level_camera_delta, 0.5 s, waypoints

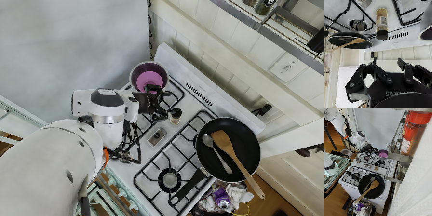R 46 691 297, 86 46 20, -21 -3 98, 68. Camera 879, 1 93 37, 100 -1 0

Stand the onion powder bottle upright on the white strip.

R496486486498502498499
